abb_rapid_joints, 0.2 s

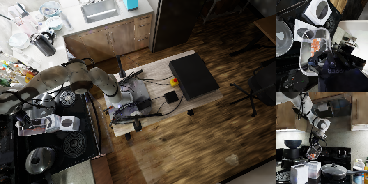R joints -1 13 -3 -95 35 102 -32, 622 96 290, -2 55 -83, -32 78 53, 8. Camera -43 474 1254, -13 -36 -93, -94 35 0
MoveAbsJ [-1.3,12.7,-3.0,-95.2,35.1,101.7,-31.7], vmax, fine, tool0;
g_MoveTo 7.7;

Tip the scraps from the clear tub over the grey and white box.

MoveAbsJ [-2.3,11.5,-2.4,-99.5,42.0,106.2,-38.6], vmax, fine, tool0;
g_MoveTo 0.4;
